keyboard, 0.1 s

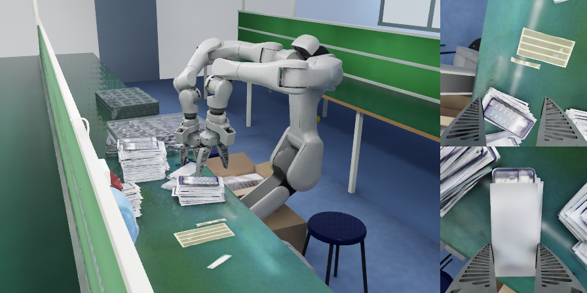R -131 806 1928, 1 100 0, -86 1 51, 88. L -31 678 1596, -8 99 11, -79 1 -61, 119. Camera 867, 0 34 94, 100 0 0

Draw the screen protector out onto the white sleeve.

R> r22 x41 L> x1
